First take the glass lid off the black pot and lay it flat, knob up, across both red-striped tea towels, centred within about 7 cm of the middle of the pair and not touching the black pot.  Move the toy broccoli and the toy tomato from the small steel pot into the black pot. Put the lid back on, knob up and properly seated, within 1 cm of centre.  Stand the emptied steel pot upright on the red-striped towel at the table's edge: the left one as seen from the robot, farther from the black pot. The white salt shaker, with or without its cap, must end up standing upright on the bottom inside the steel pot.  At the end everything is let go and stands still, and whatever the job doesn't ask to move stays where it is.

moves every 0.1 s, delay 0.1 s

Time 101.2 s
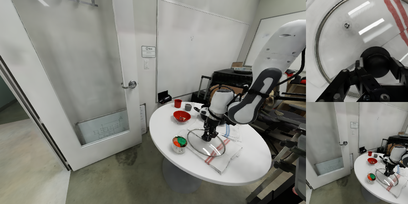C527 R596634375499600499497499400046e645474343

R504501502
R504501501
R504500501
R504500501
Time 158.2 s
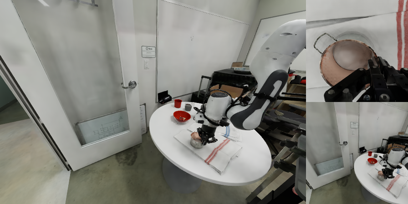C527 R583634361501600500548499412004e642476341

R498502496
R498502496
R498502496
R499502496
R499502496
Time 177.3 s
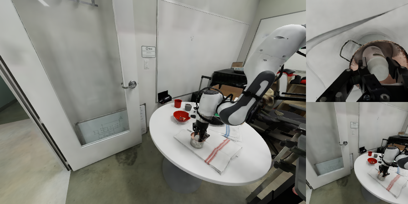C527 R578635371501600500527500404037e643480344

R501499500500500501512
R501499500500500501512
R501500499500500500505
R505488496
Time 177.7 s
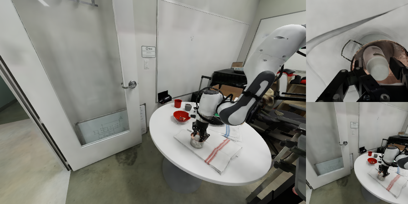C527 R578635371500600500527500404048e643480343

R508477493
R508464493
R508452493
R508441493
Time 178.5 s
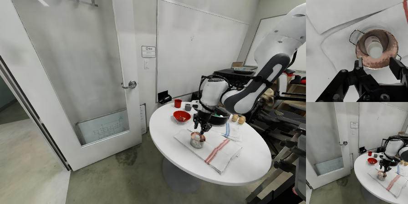C527 R576613372497600502526503403048e649465340

R513455491497499497500
R513473490497498497500
R513486490497497497500
R512493490497497497500
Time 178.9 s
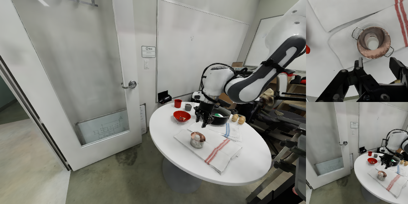C527 R576603372498600503525503403048e653457338

R511495491497498497500
R510494493497498497500
R509493494497498498500
R507493495498498498500
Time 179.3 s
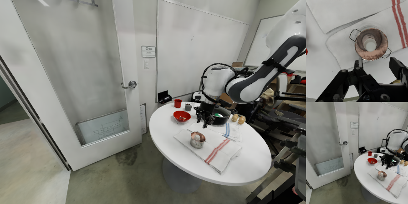C527 R578604371499600501526501403048e653457337

R505493497
R503495498
R501498498
hold
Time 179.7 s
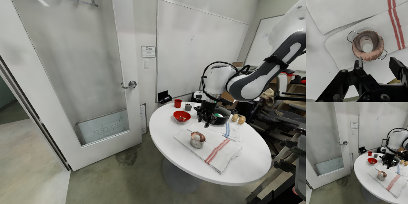C527 R579602370500600500527500404048e654455337

hold
hold
R499501501
R499501501
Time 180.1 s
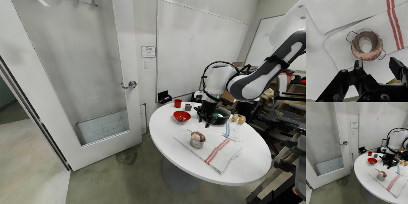C527 R579602370501600500527500404048e654455337

R499501501
R499501501
R499501501
R499501501
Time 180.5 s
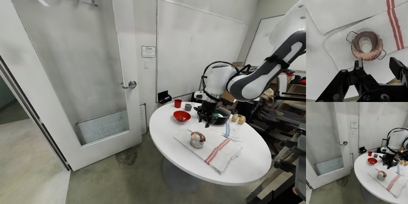C527 R579602370501600500527500404048e654455337

R499501501
R499501501
R499501501
R499501501
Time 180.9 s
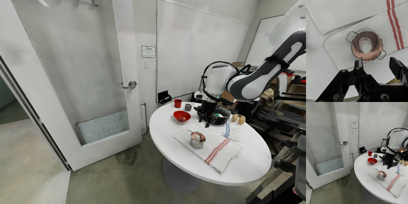C527 R579602370501600500527500404048e654455337

R499501501
R499501501
R499501501
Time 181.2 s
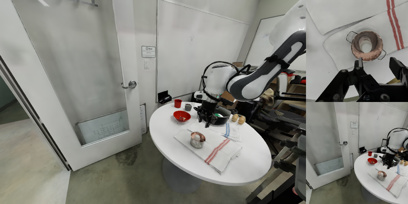C527 R579602370501600500527500404048e654455337

R499501501
R499501501
R499501501
R499501501
R499501501
R498501501
R498501501
R498501501
R498501501
done
